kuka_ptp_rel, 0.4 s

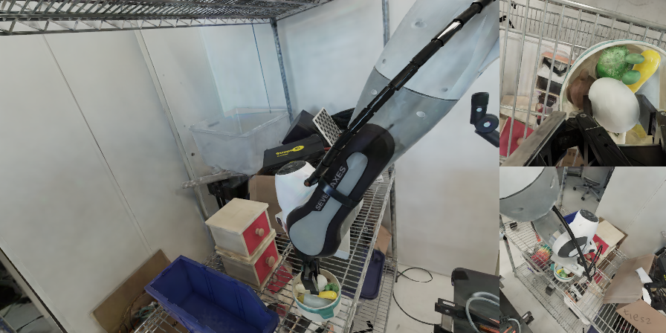R joints -9 41 4 -108 -5 148 -21, 626 -56 57, -1 0 -100, -32 95 0, 48. Camera 349 346 615, 66 -66 -36, -75 -61 -25

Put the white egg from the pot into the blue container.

PTP_REL {A1 0.06, A2 -0.06, A3 -0.04, A4 -0.06, A5 -0.10, A6 0.01, A7 0.49}
GRIP(7.6)
